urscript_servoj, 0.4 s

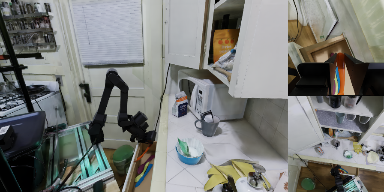R joints -18 113 15 46 -2 -47, 287 -84 -76, 60 -15 -78, 36 -83 44, 15. Camera -73 -691 510, 45 82 -36, 87 -50 -4
servoj([-0.3056, 1.9772, 0.2689, 0.8080, -0.0391, -0.8245])
rq_move(211)

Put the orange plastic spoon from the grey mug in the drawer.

servoj([-0.3519, 2.1044, 0.2747, 0.9321, -0.1037, -0.7980])
rq_move(169)
